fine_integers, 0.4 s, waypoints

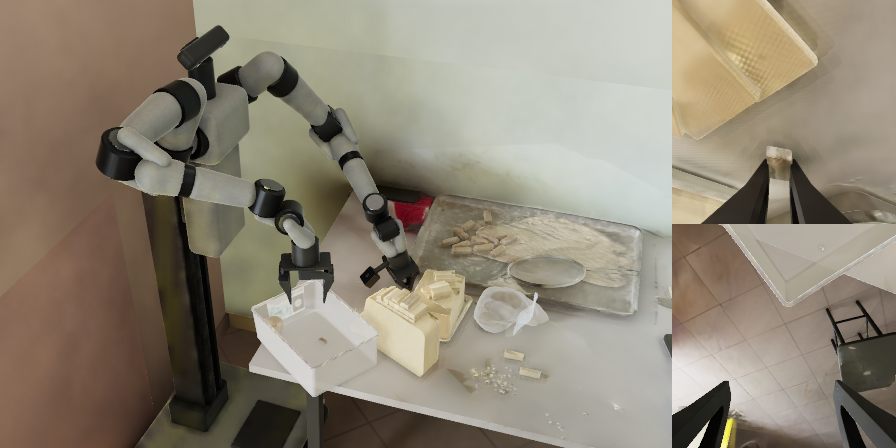R 359 -296 274, 7 -13 -99, 92 38 1, 66. L 468 132 13, 22 20 -95, -65 76 1, 12. Camera 849 -1448 1317, -29 77 -56, 94 35 0
35897,-29572,27414,16748,25021,-1100,6590,46842,13175,1295,-9890,26770,1630,1245

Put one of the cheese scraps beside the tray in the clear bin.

35886,-29567,27408,16749,25030,-1103,6630,46161,12311,5053,-9149,27215,1412,706
